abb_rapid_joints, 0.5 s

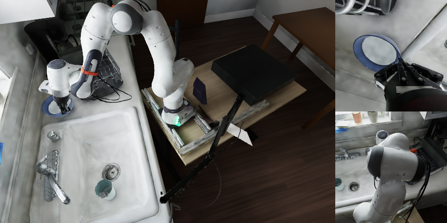R joints -70 26 41 -126 -32 163 -21, 576 -270 73, 36 -6 -93, -25 95 -16, 5. Camera 336 534 922, -28 -49 -82, -87 49 0
MoveAbsJ [-69.6,26.2,41.1,-125.6,-31.5,163.5,-20.5], vmax, fine, tool0;
g_MoveTo 4.9;

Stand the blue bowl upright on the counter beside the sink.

MoveAbsJ [-65.1,27.6,35.9,-125.4,-32.6,167.8,-19.4], vmax, fine, tool0;
g_MoveTo 0.4;
